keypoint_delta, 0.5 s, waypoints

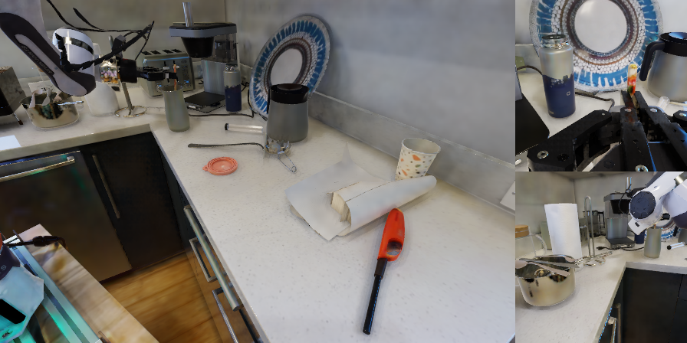R -301 203 932, 93 17 34, 34 0 -94, 6. Camera 405, 0 55 84, 100 0 0

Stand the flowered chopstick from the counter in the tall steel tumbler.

R499499496502498495498498507
